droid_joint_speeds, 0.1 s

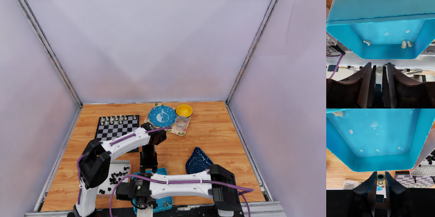R joints 83 105 84 -68 10 -97, 106 33 115, 18 -1 -98, 0 100 -1, 15. L joints -49 116 95 -84 14 -48, 152 34 113, -36 3 -93, 1 -100 -3, 30. Camera -108 -16 886, 67 -4 -74, -4 -100 1

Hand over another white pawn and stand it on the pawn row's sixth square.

[0.00, 0.00, 0.00, 0.00, 0.00, 0.00, 0.90, -0.01, -0.01, -0.05, 0.00, 0.02, -0.01, 0.66]
